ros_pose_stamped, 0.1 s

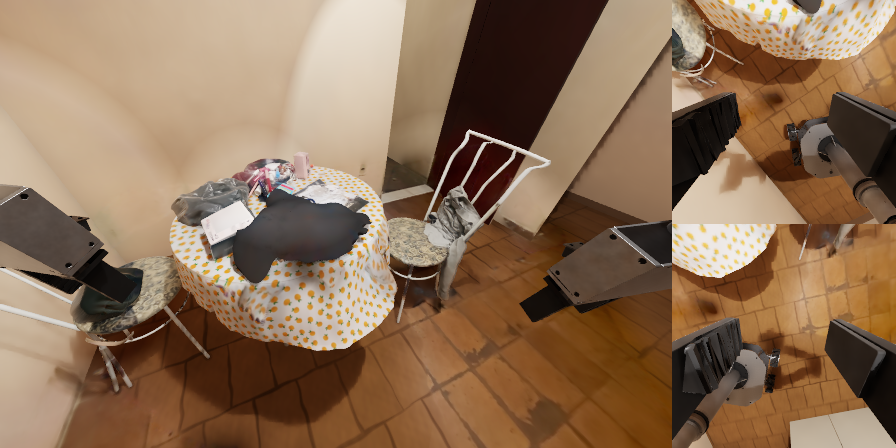R 563 -328 205, 21 4 -98, 17 -99 -1, 72. L 568 332 245, 20 -4 -98, -18 -98 1, 72. Base. Head 0 37. Camera 366 0 503, 80 0 -60, 0 -100 0
right_pose: {position: {x: 0.5626, y: -0.3281, z: 0.2052}, orientation: {x: -0.991, y: -0.083, z: -0.106, w: 0.012}}
right_gripper: {position: 0.0718}
left_pose: {position: {x: 0.5684, y: 0.3319, z: 0.2453}, orientation: {x: 0.991, y: -0.087, z: 0.102, w: 0.013}}
left_gripper: {position: 0.0718}
base: {forward: 0.0000, left: 0.0000, turn_left: 0.000}
head: {pan: 0.000, tilt: 0.646}

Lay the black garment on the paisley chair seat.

right_pose: {position: {x: 0.5629, y: -0.3282, z: 0.2054}, orientation: {x: -0.991, y: -0.083, z: -0.105, w: 0.012}}
left_pose: {position: {x: 0.5684, y: 0.3317, z: 0.2451}, orientation: {x: 0.991, y: -0.087, z: 0.102, w: 0.013}}
base: {forward: 0.0094, left: 0.0014, turn_left: 0.001}
head: {pan: 0.000, tilt: 0.644}
